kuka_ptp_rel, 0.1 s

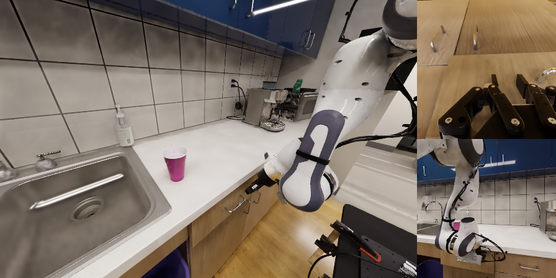R joints -22 42 7 -143 -5 211 -12, 508 -94 75, 45 -1 -90, 6 100 2, 36. Camera 313 381 553, 65 -63 -42, -68 -73 3

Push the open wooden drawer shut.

PTP_REL {A1 0.18, A2 0.06, A3 -0.04, A4 0.32, A5 0.15, A6 -0.22, A7 0.08}
GRIP(35.1)
